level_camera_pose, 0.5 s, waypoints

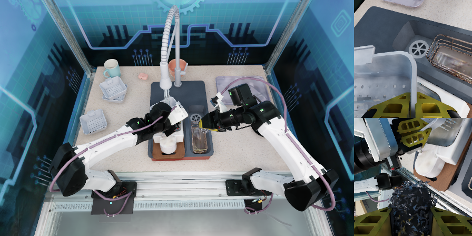R 97 666 351, -79 62 5, 61 76 21, 31. L -8 760 433, 52 65 55, 51 27 -82, 3. Camera 940, -1 86 50, 100 1 0
R524666338421562505561576521031 L498690358552565555551527418003

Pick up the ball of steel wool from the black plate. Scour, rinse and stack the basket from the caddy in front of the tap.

R524666338421562506561576521000 L501696367556568547540528413000
